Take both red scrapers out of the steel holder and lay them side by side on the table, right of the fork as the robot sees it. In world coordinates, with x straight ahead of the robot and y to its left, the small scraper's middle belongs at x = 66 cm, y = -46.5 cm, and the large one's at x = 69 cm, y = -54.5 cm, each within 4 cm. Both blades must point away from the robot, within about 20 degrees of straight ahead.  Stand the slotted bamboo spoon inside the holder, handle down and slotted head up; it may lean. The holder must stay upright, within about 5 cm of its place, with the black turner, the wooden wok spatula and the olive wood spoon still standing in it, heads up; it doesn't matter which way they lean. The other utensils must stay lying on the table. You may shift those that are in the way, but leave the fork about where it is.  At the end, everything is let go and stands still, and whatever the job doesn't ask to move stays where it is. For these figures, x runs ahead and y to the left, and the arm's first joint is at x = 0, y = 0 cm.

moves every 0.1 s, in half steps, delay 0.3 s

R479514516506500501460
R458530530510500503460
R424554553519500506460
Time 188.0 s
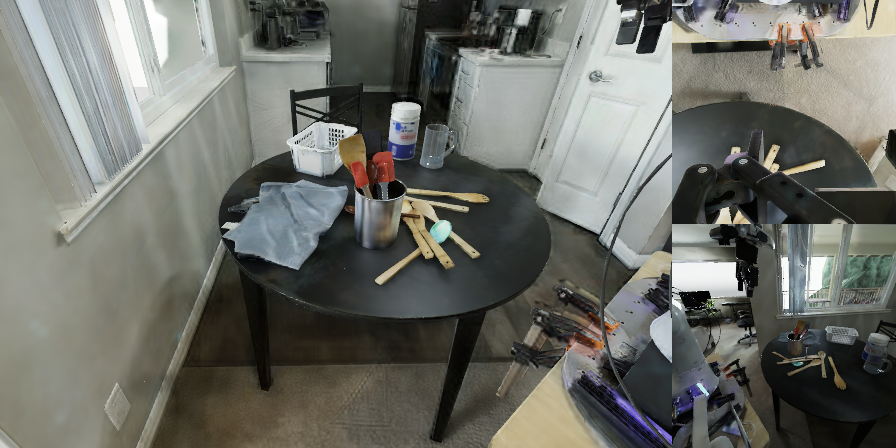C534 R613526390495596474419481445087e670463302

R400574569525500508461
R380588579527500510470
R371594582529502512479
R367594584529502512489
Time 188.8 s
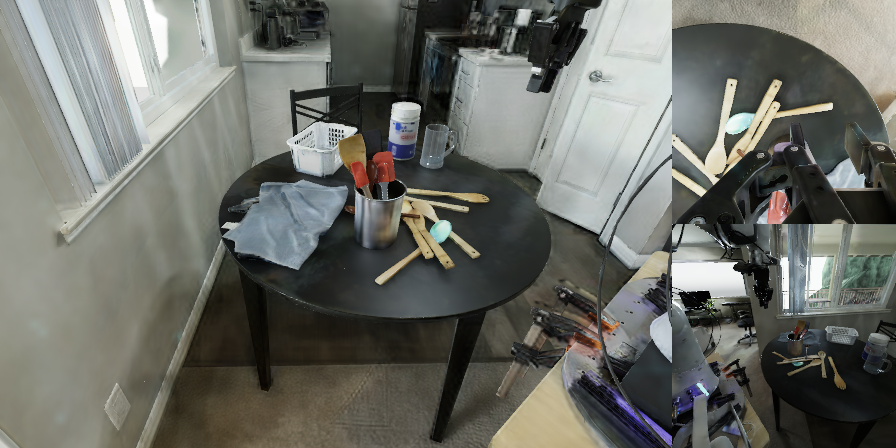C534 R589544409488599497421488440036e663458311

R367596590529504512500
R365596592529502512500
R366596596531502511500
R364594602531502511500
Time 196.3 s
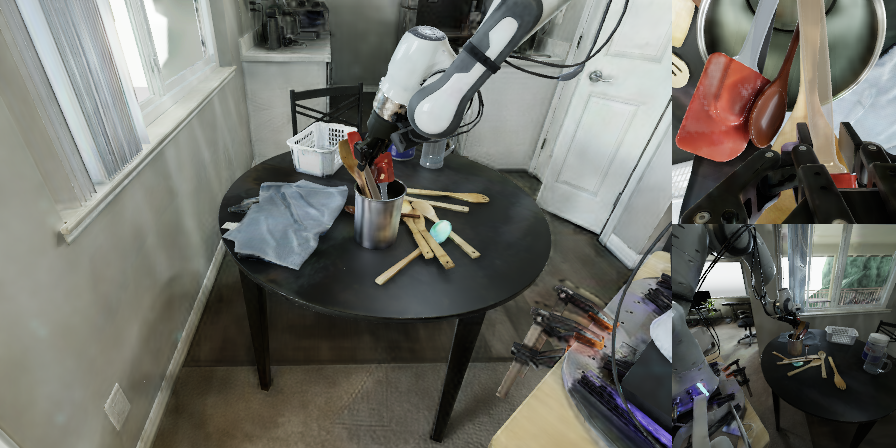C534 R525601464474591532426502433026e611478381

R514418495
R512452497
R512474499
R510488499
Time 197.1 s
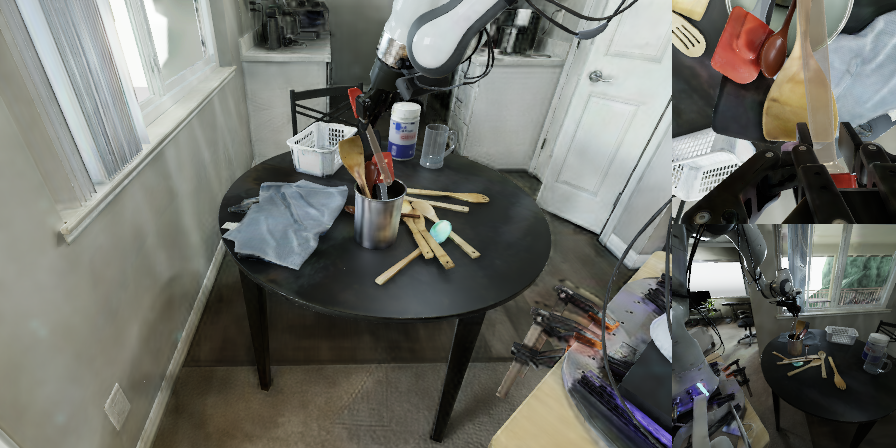C534 R526577463474591531426503432026e619467372

R506488501
R502494500
hold
hold
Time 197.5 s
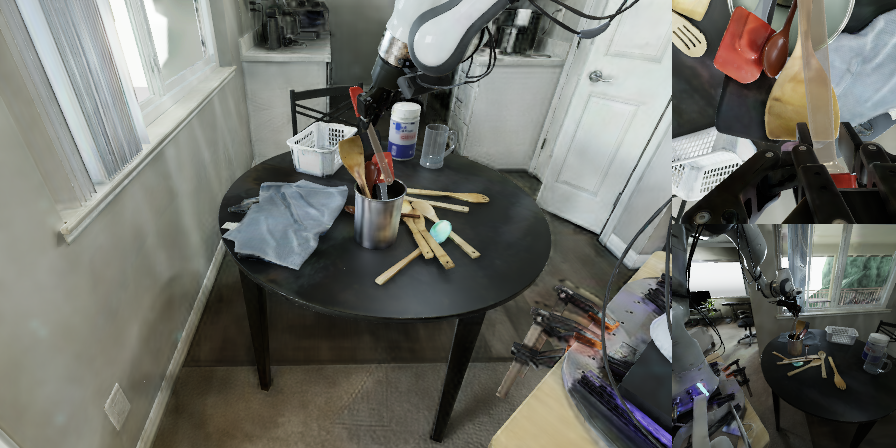C534 R526576463474591532426502433026e619467372

hold
hold
hold
hold
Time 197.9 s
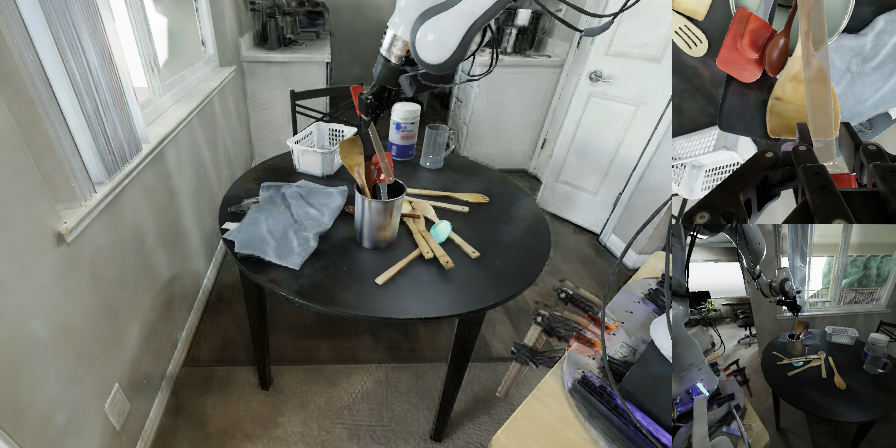C534 R527576463474591532426502433026e620466372

R525500516
R555500531
R601502555
R635502571500502502490
R655510579
R661518578
R659532574500502500490
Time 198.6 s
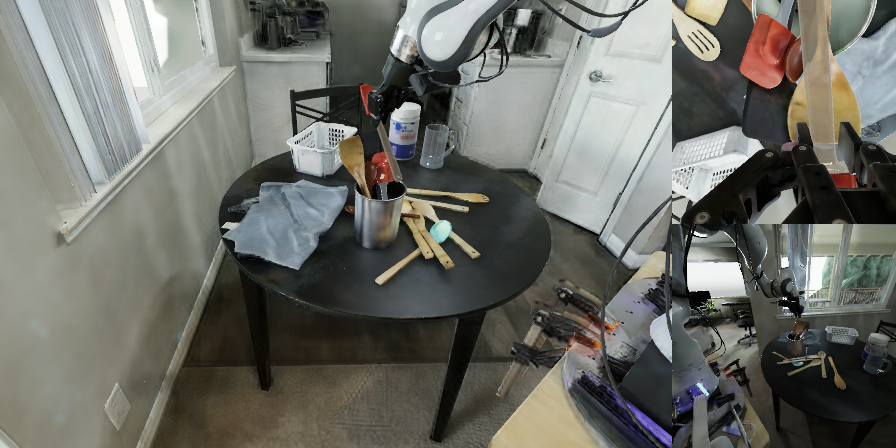C534 R535576468474591531426501433026e623466372

R653542573
R645550574
R639558578
R638564582500500504490
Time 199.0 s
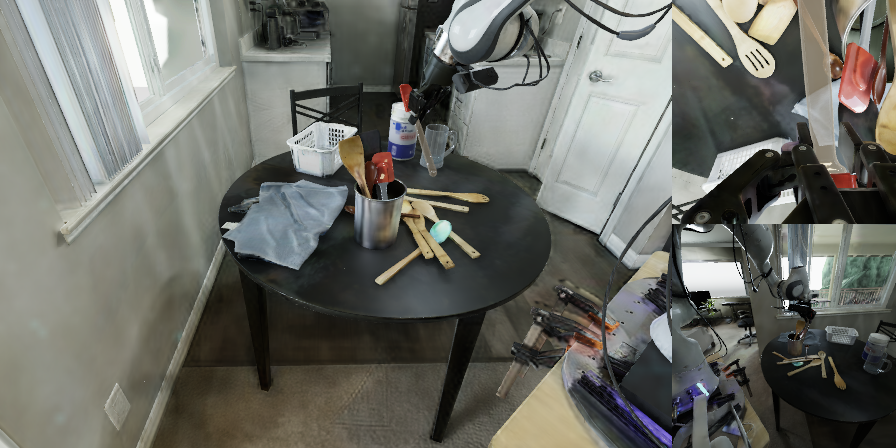C534 R562579481475592531424501435026e631465375

R638568588
R635566595
R633564603500502504490
R632564607
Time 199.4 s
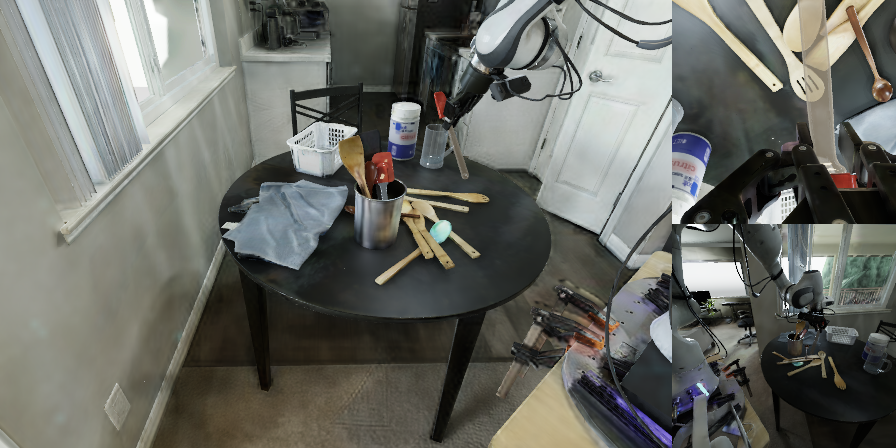C534 R584586489476592531424502436026e638467379

R634566607
R638568606
R642570606496500504490
R637576602
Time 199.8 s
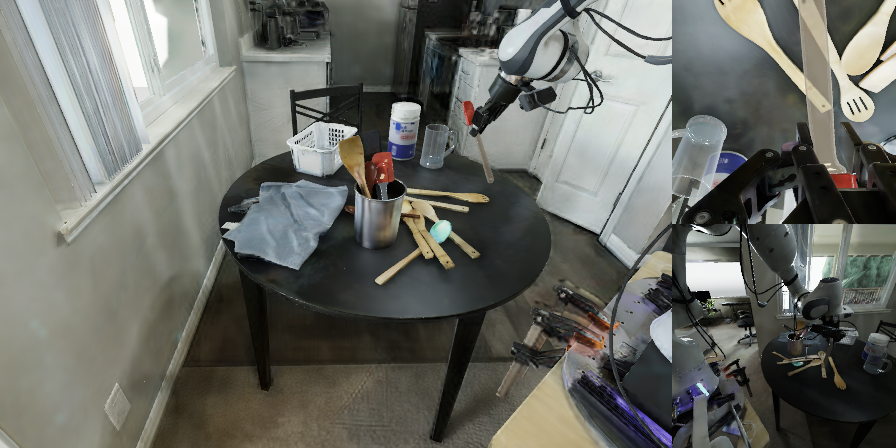C534 R611595502477592531422502437026e649474387

R631580601
R598598584498500504490
R566614570
R523624562
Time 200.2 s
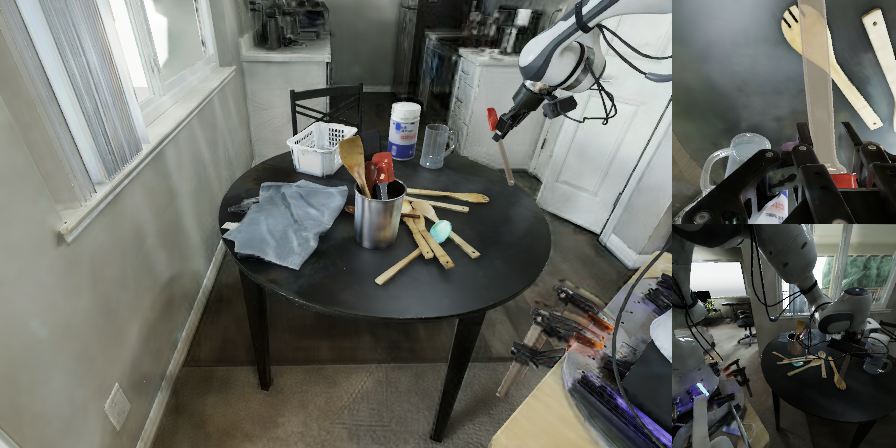C534 R631602512477592532422502438026e658482394

R495626563500498504490
R470612575504498504490
R457600588508498503490
R456594590510500503490
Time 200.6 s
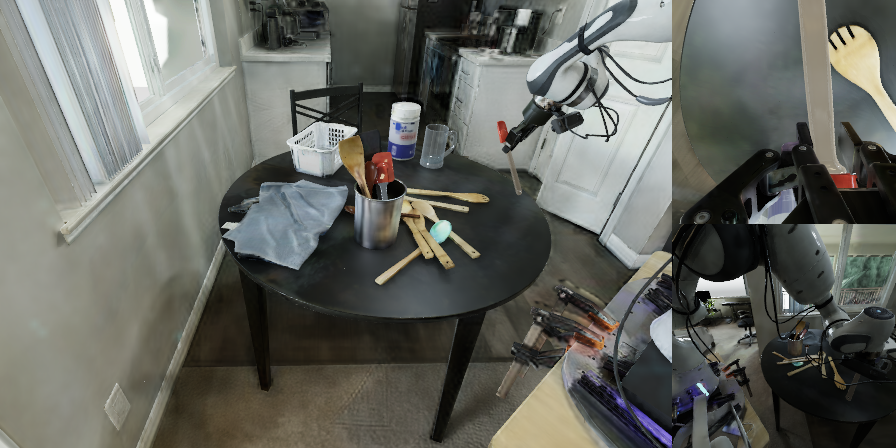C534 R645617521475592531421500438026e665497402

R459596588512500505490
R468604575512500505490
R476612566512502505490
R483614554510502503490
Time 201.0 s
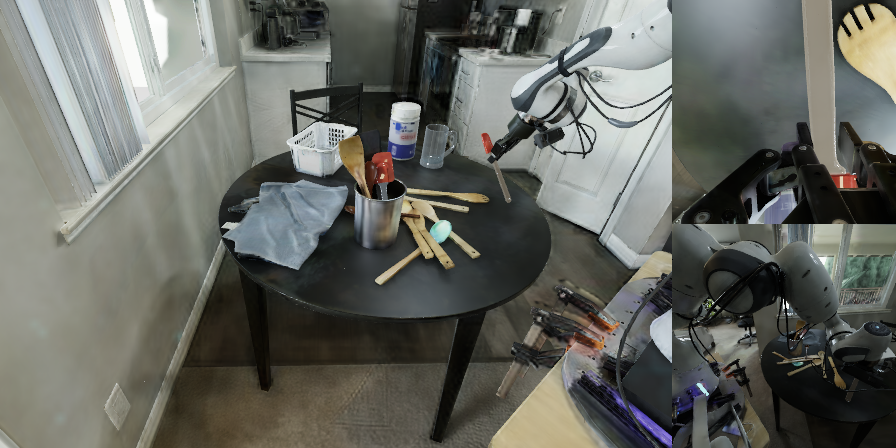C534 R638628529472590533422498438026e663511408

R486614547508502503490
R491600539508502501490
R495588533506502501490
R498576526
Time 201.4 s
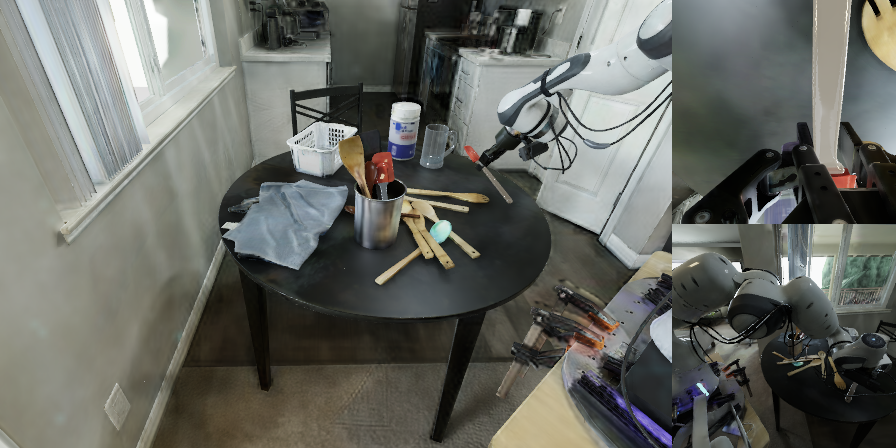C534 R634640536469588536422498437025e660525412

R498568524
R500552518
R499540514
R499532508
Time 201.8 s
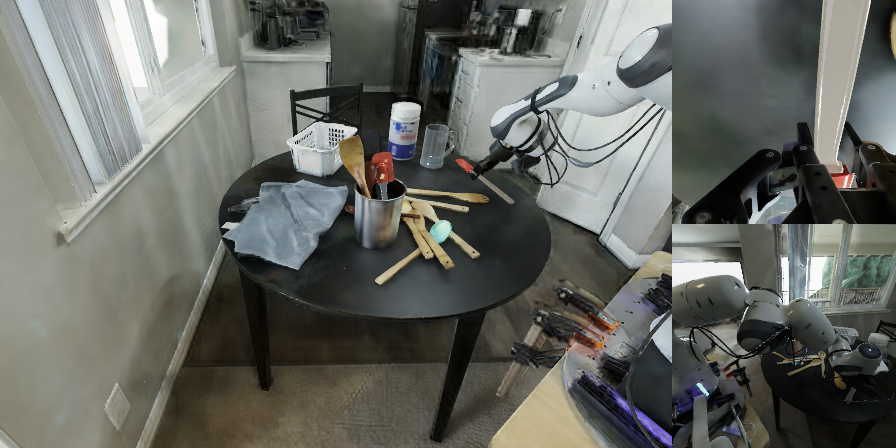C534 R632649539468587538421499438025e658537413

R499526506
R498524502
R498524500
R500522500500498498514
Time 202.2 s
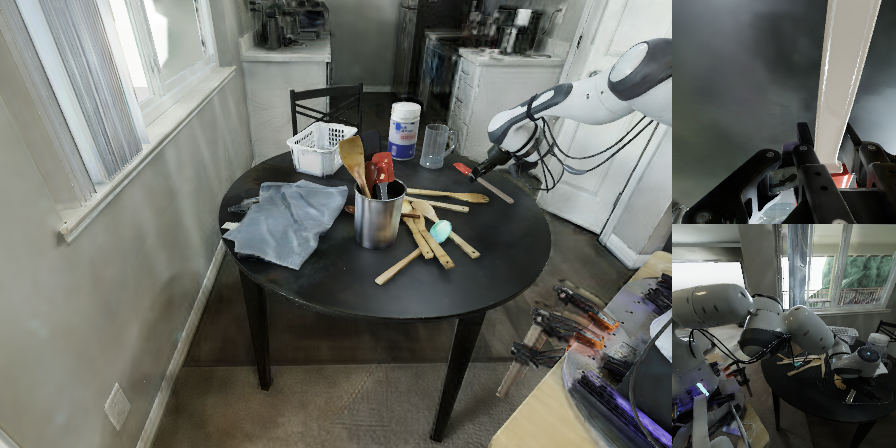C534 R633652541469586540421500439025e656542413

R502514504500498498509
R504506504500500498509
R506498505
R506492505
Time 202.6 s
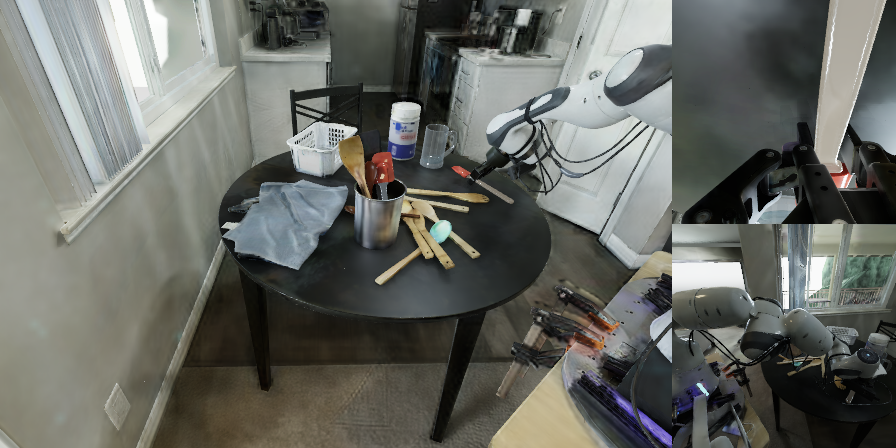C534 R632655540468587539422499438028e655545413

R504492504
R502494500
hold
R502500496
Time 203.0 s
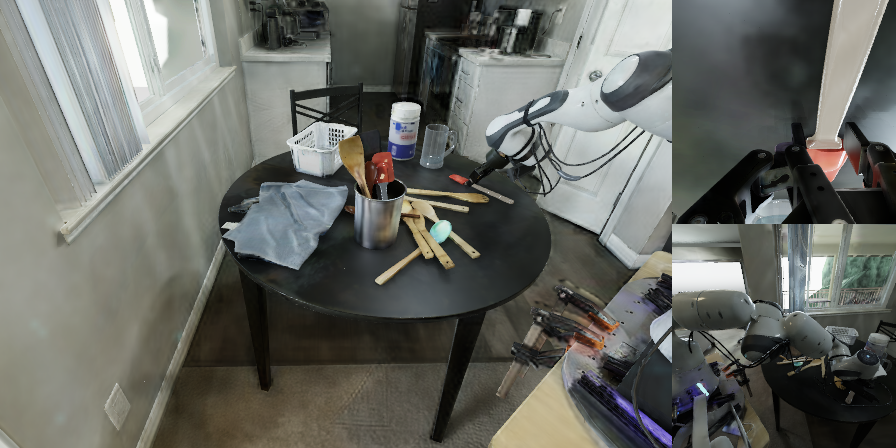C534 R632655541468586539422499438034e654547412

R502500496
R502498496
R500498496
R500498496
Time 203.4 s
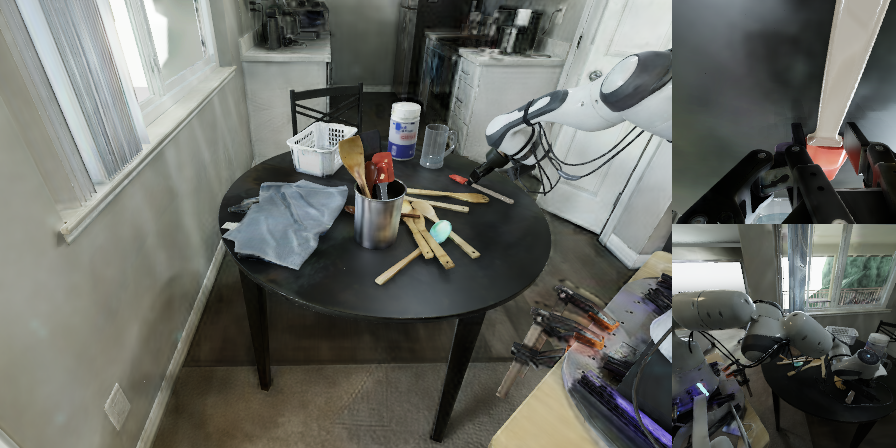C534 R632655541469587539422500438034e654547412

R500498496
R500498496
R500498496
R500498496
R500498496
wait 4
